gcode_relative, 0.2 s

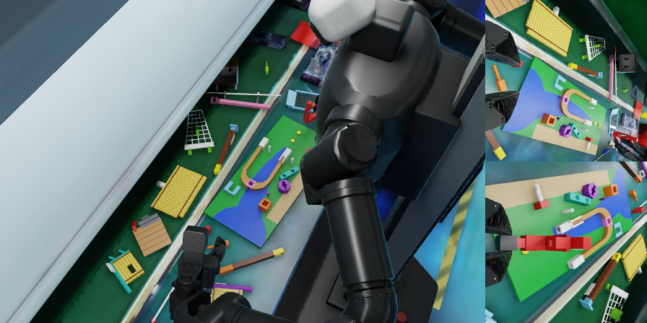R 170 -255 88, 35 64 -69, 88 -47 0, 18. L 233 324 190, 25 -78 -57, -95 -31 0, 30. Camera -68 731 1265, 26 -50 -83, -89 -46 0

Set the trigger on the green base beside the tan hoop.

T1 G91 G1 X-23.4 Y13.3 Z-5.0 A-0.8 B0.1 C3.4 S2.6
T2 G91 G1 X0.0 Y0.0 Z0.0 A0.0 B0.0 C0.0 S29.8
